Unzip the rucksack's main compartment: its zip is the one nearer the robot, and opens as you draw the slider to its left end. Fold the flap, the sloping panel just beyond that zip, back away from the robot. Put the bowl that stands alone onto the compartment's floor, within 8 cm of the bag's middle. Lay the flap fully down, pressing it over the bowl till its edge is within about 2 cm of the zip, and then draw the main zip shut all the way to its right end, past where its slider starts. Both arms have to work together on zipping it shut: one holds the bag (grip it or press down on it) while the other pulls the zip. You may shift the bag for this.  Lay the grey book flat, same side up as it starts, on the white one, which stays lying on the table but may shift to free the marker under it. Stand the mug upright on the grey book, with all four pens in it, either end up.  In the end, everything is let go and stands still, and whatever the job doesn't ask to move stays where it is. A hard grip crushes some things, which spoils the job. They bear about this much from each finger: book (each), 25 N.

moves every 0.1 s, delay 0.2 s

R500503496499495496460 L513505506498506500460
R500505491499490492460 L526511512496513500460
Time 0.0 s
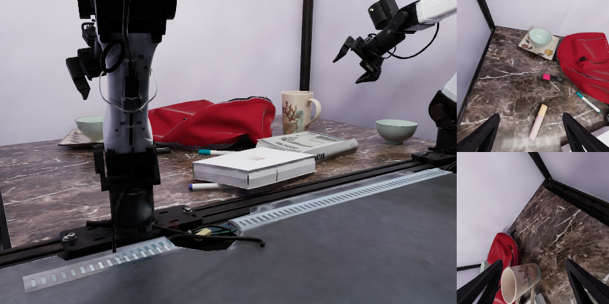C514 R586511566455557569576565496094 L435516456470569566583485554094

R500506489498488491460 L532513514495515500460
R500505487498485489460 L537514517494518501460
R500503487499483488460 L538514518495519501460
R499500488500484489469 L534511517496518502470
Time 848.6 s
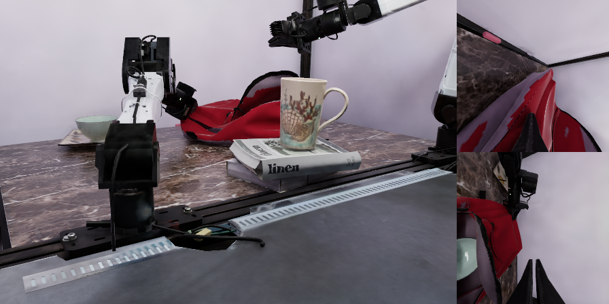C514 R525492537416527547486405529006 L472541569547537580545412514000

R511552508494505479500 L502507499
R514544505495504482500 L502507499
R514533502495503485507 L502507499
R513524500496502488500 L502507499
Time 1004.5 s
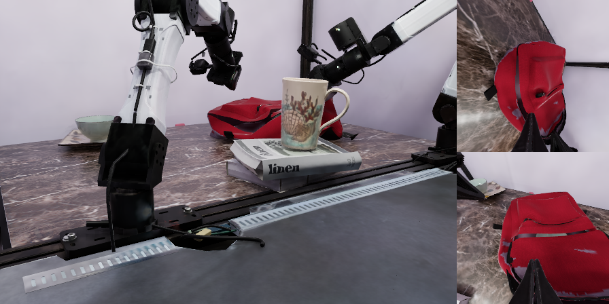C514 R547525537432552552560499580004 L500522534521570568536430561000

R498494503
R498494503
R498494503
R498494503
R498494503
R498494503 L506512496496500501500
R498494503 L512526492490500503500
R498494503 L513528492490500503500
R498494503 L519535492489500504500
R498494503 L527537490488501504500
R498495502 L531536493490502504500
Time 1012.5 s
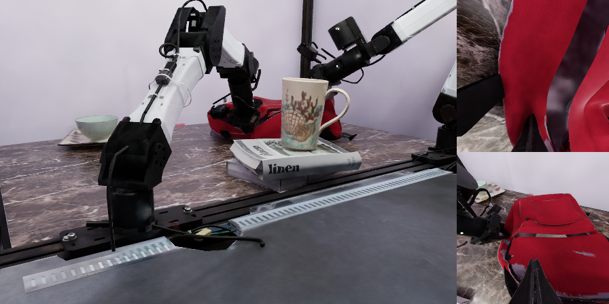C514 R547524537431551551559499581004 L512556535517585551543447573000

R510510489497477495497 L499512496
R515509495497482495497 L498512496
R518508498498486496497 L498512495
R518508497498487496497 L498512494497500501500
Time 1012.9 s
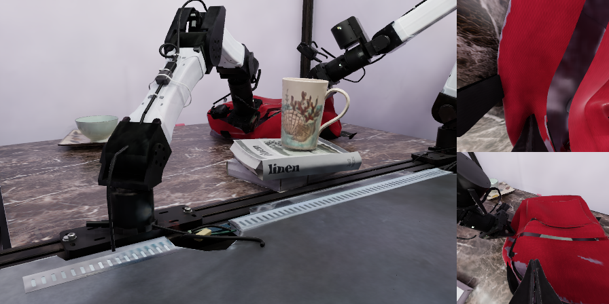C514 R548523538424551541547500588004 L513556536518584551543446573000

R518508496498488496497 L498512493497500501500
R518509497498488496497 L498512493496500502500
R517508496498487496497 L497511492496500502500
R517509497498487497497 L496511491495500502500
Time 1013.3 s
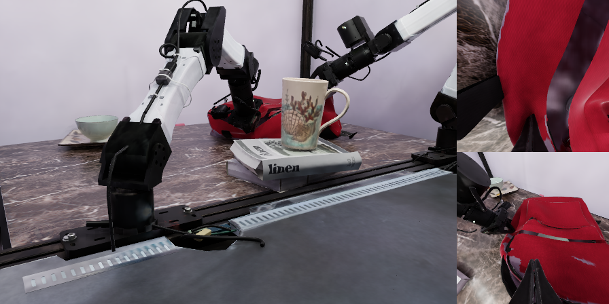C514 R552523541422550536541499591004 L513556537519583553543445572000

R517508498498487497497 L496511492496500502500
R516508500497489497497 L496511492495500502500
R516508502497490496497 L497511491495500502500
R515508505497492496497 L496511491495500502500
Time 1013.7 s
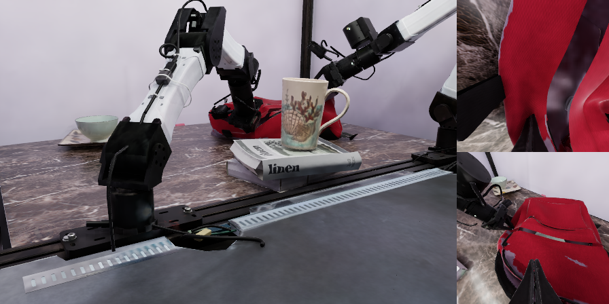C514 R556523544419550531535499594004 L513556537519583553542444571000

R514509506497494496497 L496511491495500502500
R512509507497495496497 L495511491495500503500
R509509503497496496497 L495511491495499503500
R509509503497497496497 L495510491495499504500
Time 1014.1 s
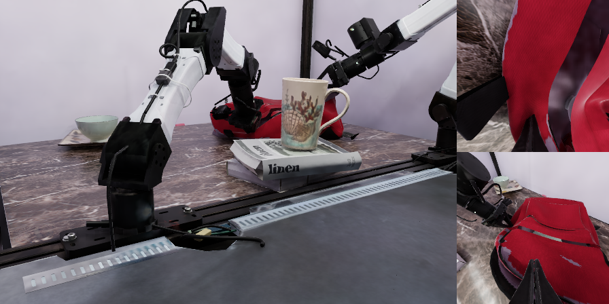C514 R559522547418549528531498595004 L514556537520582553542444571000

R509509504496498496497 L494510491495499503500
R511509506496498496497 L494510491495499503500
R512509508496499495497 L493510492495499503500
R512510508496499495497 L493510492495499503500
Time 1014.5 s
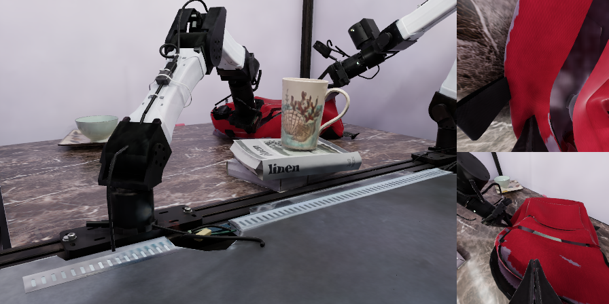C514 R559522548417549527530498595004 L514556536520583553543444571000

R511510505496499496497 L493509493496499503500
R510511502496499496497 L492508493496499503500
R509511499496499496497 L492508493496499503500
R507511497496498496497 L492508493496499503500
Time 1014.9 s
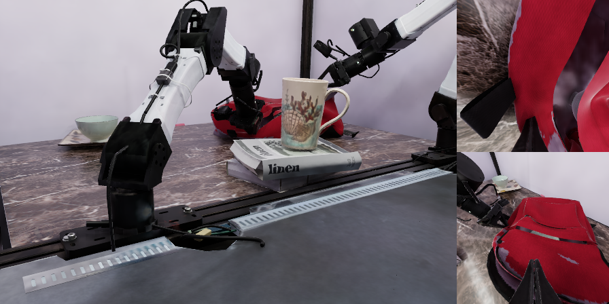C514 R561522551418550528531497595004 L515557536521583552543445571000

R507511497495498496497 L492508494496499503500
R507511497495498496497 L492508494496499503500
R506511497495499496497 L492508494496499503500
R505511495495499496497 L492508494496499503500
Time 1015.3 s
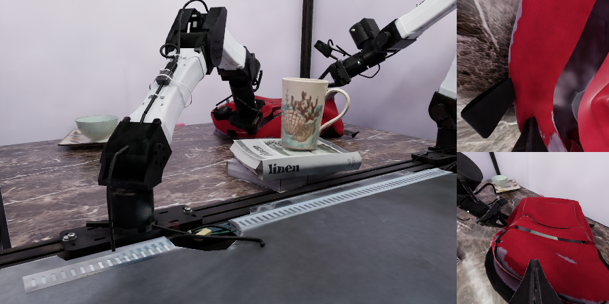C514 R561522552418550528530496595004 L515557536521583552543445571000

R504511494495500497497 L492508494496499503500
R504511495494500497497 L492508494496499503500
R504511495494501497497 L492508494496499503500
R504510495494501497497 L492508494496499503500
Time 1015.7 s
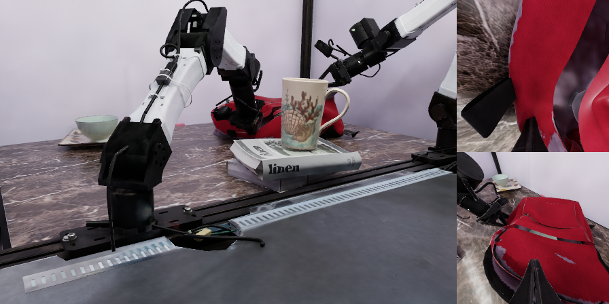C514 R561522552418550527528496596004 L515557536521583552543445571000

R504511496495501497497 L492508494496499503500
R504511496495501497497 L492508494496499503500
R504511496495501497497 L492508494496499503500
R504510496495501497497 L492508494496499503500
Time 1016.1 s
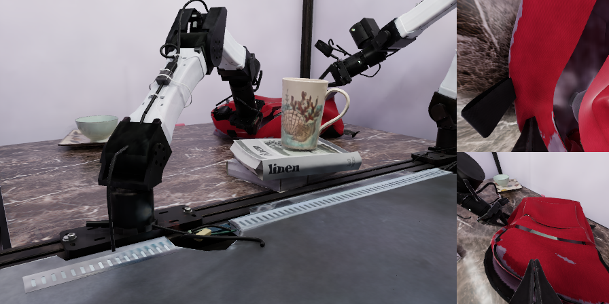C514 R561522552417550526528496596004 L515557536521583552543445571000

R503510496496501497497 L492508494496499503500
R503509496496501498497 L492508494496499503500
R502509497497501498497 L492508494496499503500
R502508497497501498497 L492508494496499503500
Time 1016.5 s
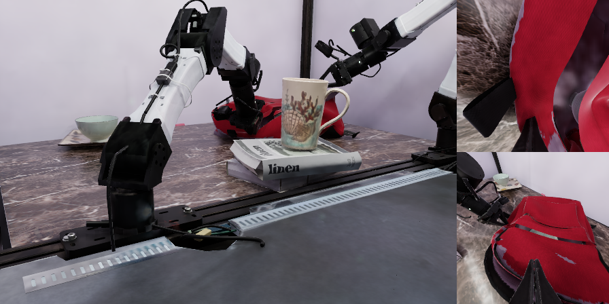C514 R562522552418551526528497596004 L515557536521583552543445571000

R502508497497501498497 L492508494496499503500
R502508497497501498497 L492508494496499503500
R502507497497501499497 L492509494496499503500
R502507497497501499497 L492509494496499503500
R502507497497500499497 L492509494496499503500
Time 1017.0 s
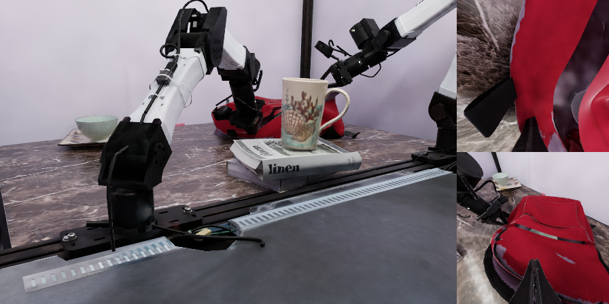C514 R562523552418551526528497596004 L515557536521583552543445571000

R502507497 L492508494496499503500
R501507496 L492508494496499503500
R501506496 L492508494496499503500
R501506497 L492509494496499503500
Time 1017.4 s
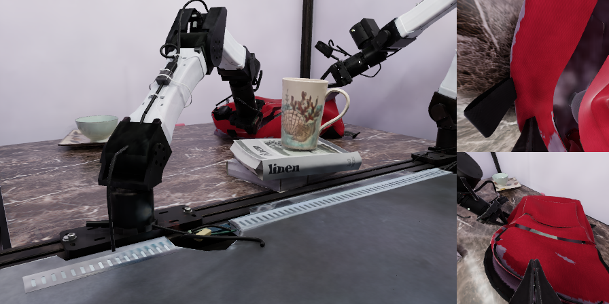C514 R562522552418551526529498596004 L515557536521583552543445571000

R501506497 L492509494496499503500
R501506497 L492508494497499503500
R501506497 L492508494496499503500
R501506497 L492509494496499503500
R501505497 L492508494497499503500
R501505498 L492508494496499503500
R501505498 L492508494496499503500
R501505498 L493507495497499503500
R501504498 L492509494496499503500
R501504498 L492509494496499503500
R501505498 L492508494496499503500
R501505498 L492508494496499503500
R501505498 L494511495496499503500
R501504498 L495513495496499503500
R501504498 L495513495496499503500
R501504498 L495513495497499503500
R503504500 L495513495497499503500
R505504501499498498497 L495513495497499503500
R507503503 L495513495497499503500
R509502505500497498497 L495513495497499503500
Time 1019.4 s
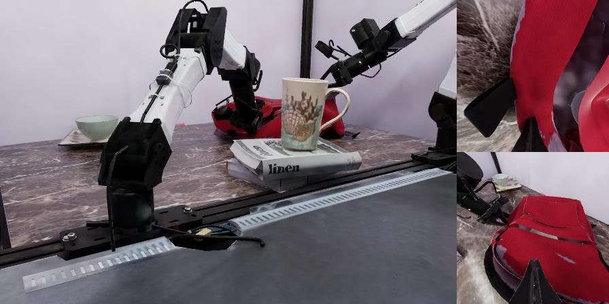C514 R562522551417550525528499596004 L515557536520583552543445571000

R510503507500497497497 L495513495497499503500
R511502509501497496497 L495513495496499503500
R511503510502497496497 L494513495496499503500
R511503511502497496497 L494513495497499503500
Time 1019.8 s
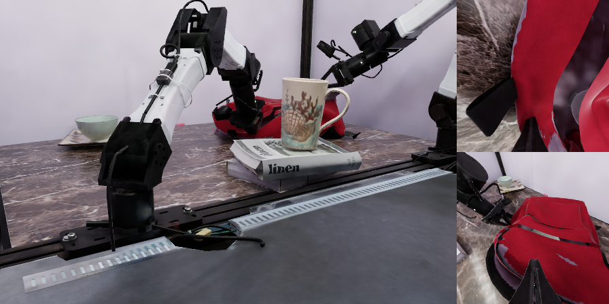C514 R563522552415549520524501597004 L515557536521583552543445571000

R511503511502497496497 L494513495497499503500
R512504512502497496497 L494513495497499503500
R511504512502497495497 L495512496497499503500
R511504512502497495497 L495512496497499503500
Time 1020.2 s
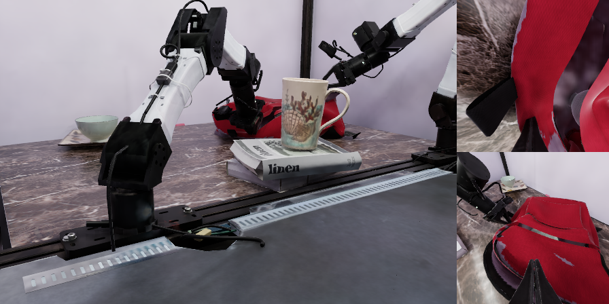C514 R564522554414549517519501598004 L515557536520583552543445571000

R511505512502497495497 L495513496497499503500
R511505512501498495497 L494513495497499503500
R509504510501499495497 L494513495497499503500
R507504507501500495497 L494513495497499503500
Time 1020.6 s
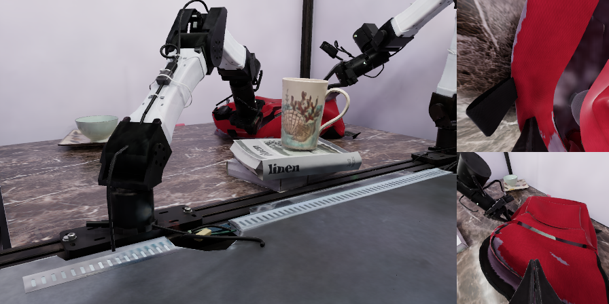C514 R566523556414549513515500599004 L515557536520583552543445571000

R506503504501501496497 L495512496497499503500
R506503504500502496497 L495512496497499503500
R506503504500502496497 L494513496497499503500
R506503504500502496497 L494513495497499503500
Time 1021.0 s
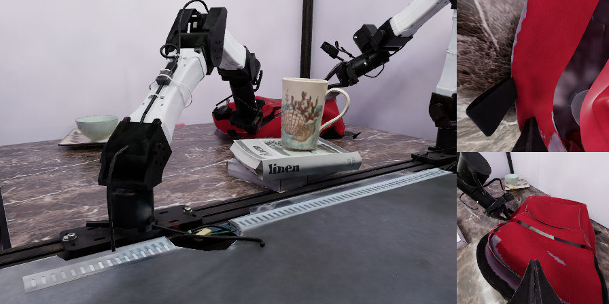C514 R567523557414549512513499599004 L515557536520583552543445571000

R506503504500502496497 L494513495497499503500
R506503505500502496497 L494513495497499503500
R506504505500502496497 L495512496497499503500
R506504505500503495497 L495512496497499503500
R506503505500503495497 L494513495497499503500
R506503505500502496497 L494513495497499503500
R506503504500502496497 L494513495497499503500
R506503504500502496497 L495512496497499503500
R506503505500503496497 L495512496497499503500
R506503505500503496497 L494513496497499503500
R507504507500504497497 L494513495497499503500
R509504510500505498497 L494513495497499503500
R510504512500506499497 L494513495497499503500
R511504514501507500497 L494512496497499503500
R510504515501507502497 L494512496497499503500
R509503516502508503497 L494513495497499503500
R507503516503508504497 L494513495496499503500
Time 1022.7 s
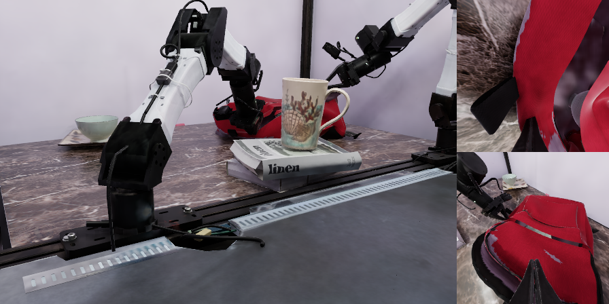C514 R569524559414548515517500599004 L515557536520583552543445571000

R506502516503508504497 L494513495496499503500
R506502516504508505497 L494512495497499503500
R506502517504509505497 L494513495496499503500
R506501517505509506497 L494513495496499503500
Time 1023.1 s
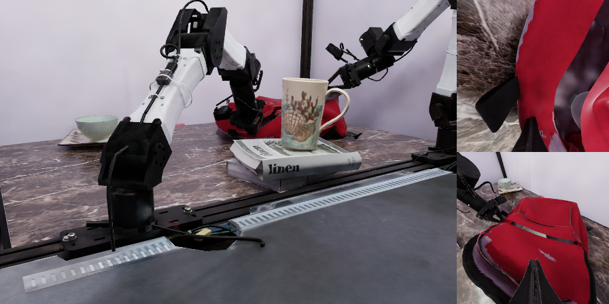C514 R571524562413544521524501597004 L515557536520583552543445571000

R506500518504509506497 L494512495497499503500
R506500518504509506497 L494513495496499503500
R505499518505509506497 L494513495496499503500
R505500515505508504497 L494512495497499503500
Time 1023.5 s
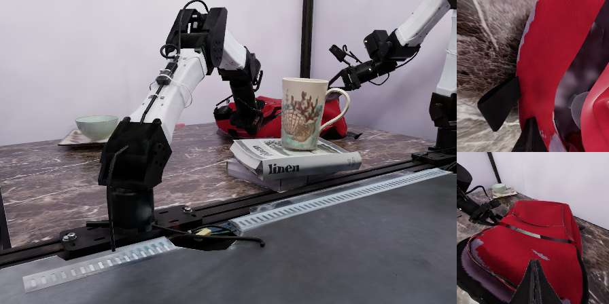C514 R572525565412539526529502596004 L515557536520583552543445571000

R505500517506509504497 L494512495496499503500
R506501519507509503497 L494512495496499503500
R506501519509508502497 L494512495496499503500
R506501518510507500497 L494513495496499503500
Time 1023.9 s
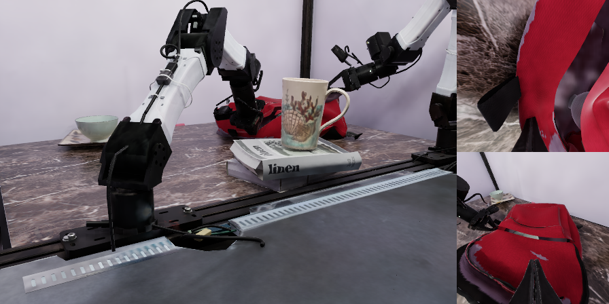C514 R572525565411535529534508594004 L515557536520583552543445571000

R505501517512505499497 L494513494496499503500
R505501517513505498497 L495513494496499503500
R505501517513505498497 L494513494496499503500
R505501517514504497497 L494512494496499503500
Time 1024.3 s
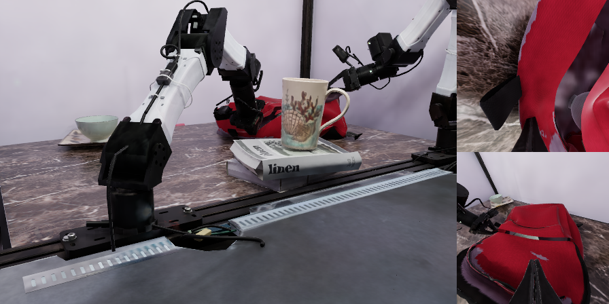C514 R572525566411534530536512593004 L515557536520583552543445571000

R504501517514504497497 L495512494496499503500
R504501517514504497497 L494512494496499503500
R504501517514504497497 L494513494496499503500
R504501517514504497497 L495512494496499503500
R504501517514504497497 L495512494496499503500
R504501517514504497497 L494512494496499503500
R504501517514504497497 L494512494496499503500
R504501517514504497497 L495512494496499503500
R503501512514501497497 L495512494496499503500
R502501508514498496497 L494512494496499503500
R502501507514498496497 L495512494496499503500
R501501505514496496497 L495512494496499503500
R501501502513495496497 L494512494496499503500
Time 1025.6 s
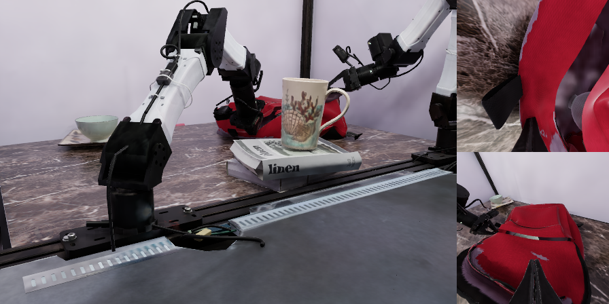C514 R572525566411534530535511593004 L515557536520583552543445571000

R500501499512493496497 L495512494496499503500
R501501500511494497497 L494512494496499503500
R501501500510491499497 L495512494496499503500
R501500499510488501497 L495512494496499503500
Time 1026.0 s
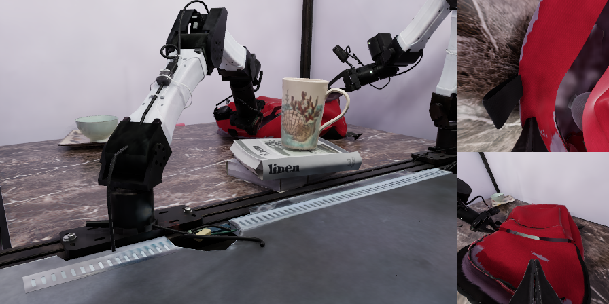C514 R572525565410534528532507594004 L515557536520583552543445571000

R501499499510485502497 L494512494496499503500
R501499499510484502497 L495512494496499503500
R502499500510483503497 L495512494496499503500
R502500501510484503497 L495512494496499503500
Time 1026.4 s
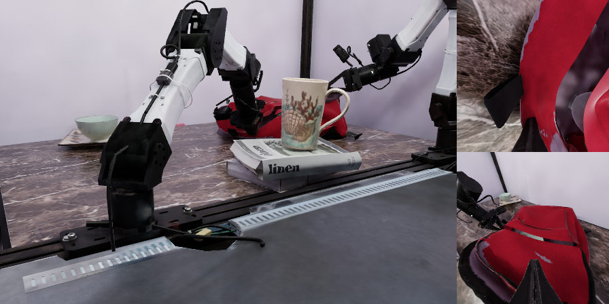C514 R572524563407531517520508598004 L515557536520583552543445571000

R503501502510489502497 L495512494496499503500
R503501504511494501497 L495512494496499503500
R503502506512497500497 L494512494496499503500
R503502508512499500497 L494512494496499503500
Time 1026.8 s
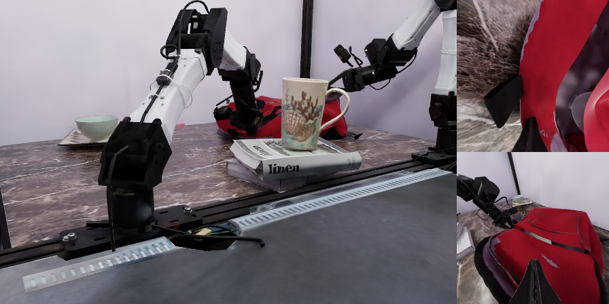C514 R572524562404528505508510599004 L515557536520583552543445571000

R503502508512499500497 L495512494496499503500
R503502509512499500497 L495512494496499503500
R503502508511499499497 L495512494496499503500
R503502508511499499497 L495512494496499503500
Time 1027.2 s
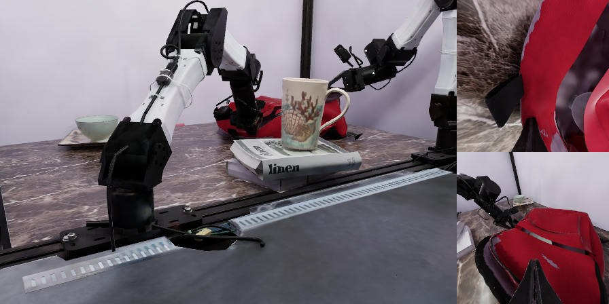C514 R572524562404528504507509599004 L515557536520583552543445571000

R503502509512499500497 L495512494496499503500
R503502509511500500497 L495512494496499503500
R503502509511500500497 L494512494496499503500
R503502509511500500497 L495512494496499503500
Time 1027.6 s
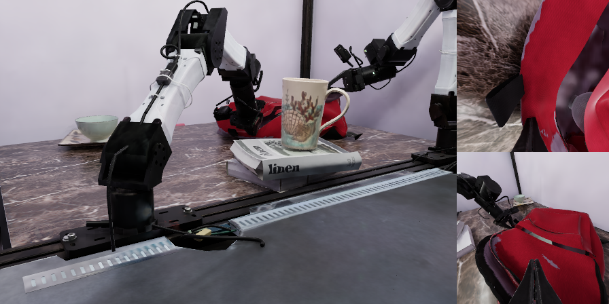C514 R572524561404528504507509599004 L515557536520583552543445571000

R503503509510500499497 L495512494496499503500
R503503509510500499497 L495512494496499503500
R503503509510500499497 L495512494496499503500
R503502509511500500497 L495512494496499503500
R503502509511500500523 L495512494496499503500
R503502509511500500523 L495512494496499503500
R503503509510500499519 L495512494496499503500
R500503505507500499500 L495511494496499502500
R500503505507500499500 L495511494497499502500
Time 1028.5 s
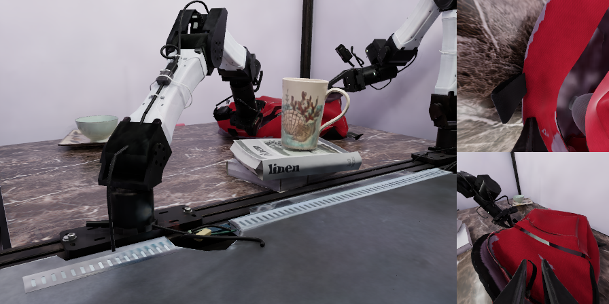C514 R573524562404527505506505600025 L515557536520583552543445572000

R500503506506501499500 L495511495497499502500
R500503506506501499500 L495511495497499502500
R500503506506501499500 L496509496497499502500
R500503506506501499500 L496509496497499502500
R500503506506501499500 L495509496497499502500
R500503506506501499500 L495511494497499502500
R500503506506501499500 L495511494496499502500
R500503506506501499500 L495511495497499502500
R500503506506501498500 L496509496497499502500
R500503506506501498500 L495511495497499502500
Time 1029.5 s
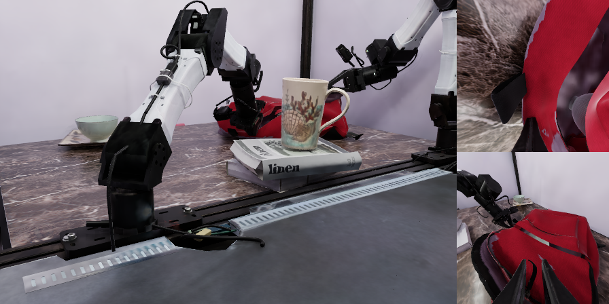C514 R573523562404526505506503600025 L515557536520583552543445572000

R500503506506501498500 L496509495497499502500
R500503505506501499500 L495511494497499502500
R500502505506500499500 L496509496497499502500
R500503505505500499500 L496509496497499502500
R500503505505501498500 L496509496497499502500
R500503506505501498500 L495511494497499502500
R500503506505501498500 L495511494497499502500
R500503505505501498500 L495511495497499502500
R500503505505501499500 L496509496497499502500
R500503505505501499500 L496509496497499502500
R506511494502500494500 L496509496497499502500
R513519483499500489500 L495511494497499502500
R519526472496499485500 L495511494497499502500
R518527474495500485500 L495511495497499502500
R516521485495500479500 L496508496497499502500
R514515496495501472500 L497508495497499502500
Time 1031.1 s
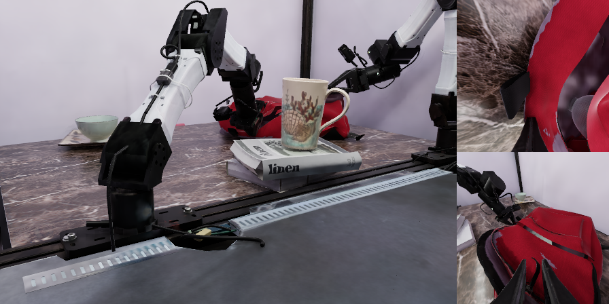C514 R575524558405530503504504600025 L514557536519583552543445572000

R514511505497502466500 L497508495497500501500
R512506510502501463500 L497509494496500501500
R510501510507499463500 L497509494496500501500
R508496511510498465500 L498509494496500501500
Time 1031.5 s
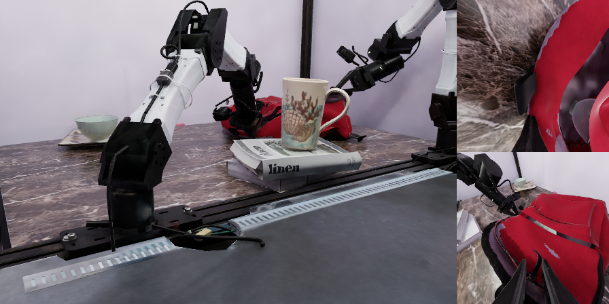C514 R579527557415552500508513599025 L514558536518583552543445572000

R508491511512498466500 L497509494496500501500
R507488512512498468500 L497509494496500501500
R507486512512498468500 L497509494496500501500
R506484513512498469500 L498509494496500501500
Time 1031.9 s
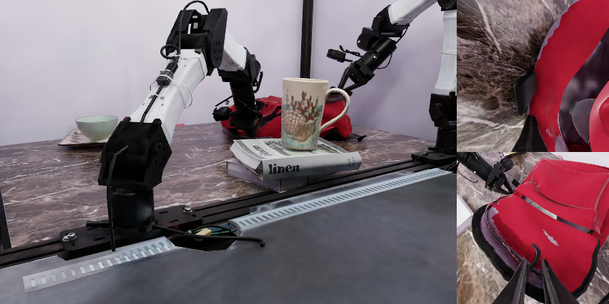C514 R581527556437577499509509599025 L514558536518583552543445572000

R504482513512499470500 L498509494496500501500
R503480513512499471500 L497509494496500501500
R498478514513499472500 L497509494496500501500
R493475516514499473500 L497509494496500501500
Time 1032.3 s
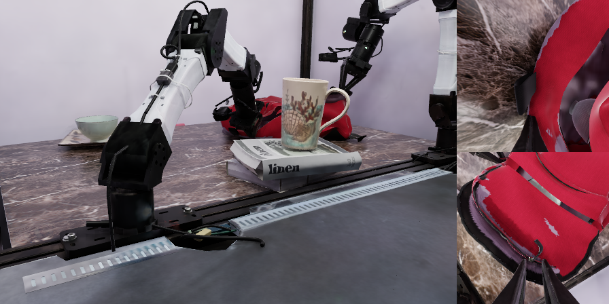C514 R584526555465594499507504600025 L514558536518583552543445572000

R484475519514498481500 L497509494496500501500
R480476521514498490500 L498509494496500501500
R479479521514499497500 L498509494496500501500
R478479520514499501500 L498509494496500501500
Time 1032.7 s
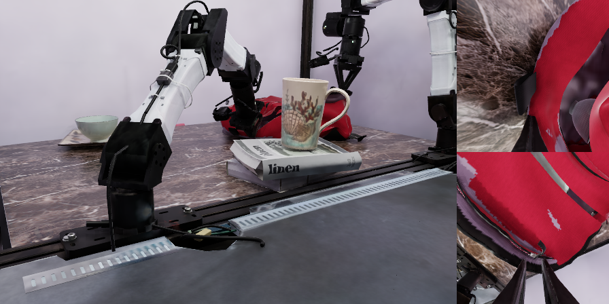C514 R583524556493600500503500600025 L514558536518583552543445572000

R474478520514498504500 L498509494496500501500
R471478521513498506500 L498509494496500501500
R471478521513498507500 L497509494496500501500
R470479520513498507500 L498509494496500501500
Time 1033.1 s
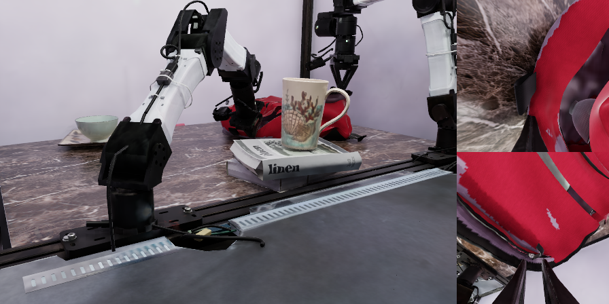C514 R582524556498600501501499600025 L514558536518583552543445572000

R472479519513497507500 L498509494496500501500
R474479518512498508500 L498509494496500501500
R476480518512499509500 L497509494496500501500
R478480517512499509500 L497509494496500501500
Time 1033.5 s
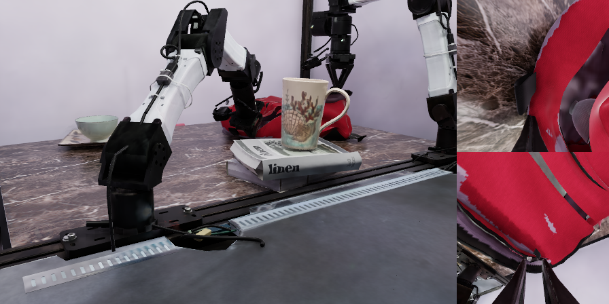C514 R580523557500600502500498600025 L514558536518583552543445572000

R478480517512499509500 L497509494496500501500
R478480517512499509500 L498509494496500501500
R479482516511499509500 L498509494496500501500
R484487513509499507500 L498509494496500501500
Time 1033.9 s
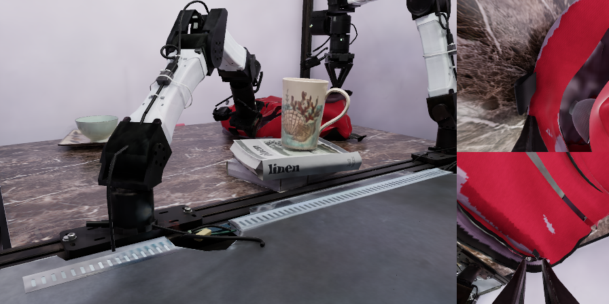C514 R578521558498600505499495600025 L514558536518583552543445572000

R489492510506500506500 L498509494496500501500
R493494508505500504500 L498509494496500501500
R496494505503500503500 L497509494496500501500
R498495503502500502500 L497509494496500501500
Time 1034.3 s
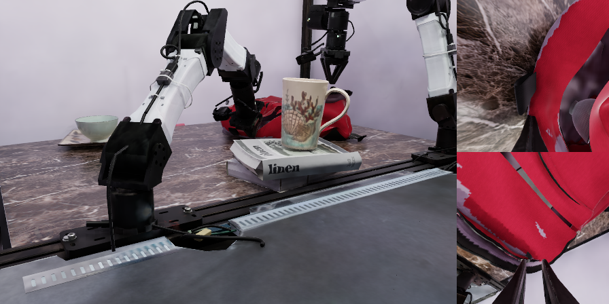C514 R575520560495599510499490599025 L514558536518583552543445572000

R500496500 L498509494496500501500
R501497499 L498509494496500501500
R502498498 L497509494496500501500
R502499498 L497509494496500501500
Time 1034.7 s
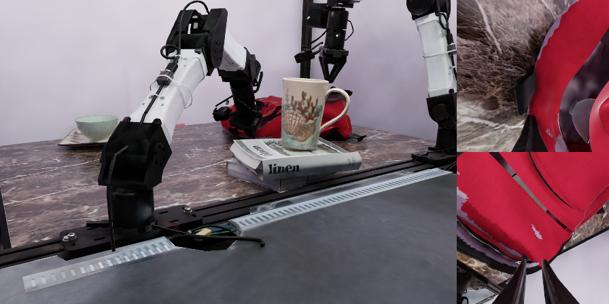C514 R574519561493599512499488599025 L514558536518583552543445572000

R502500499 L497509494496500501500
R502501499 L498509494496500501500
R502502499 L498509494496500501500
R502502499 L497509494496500501500
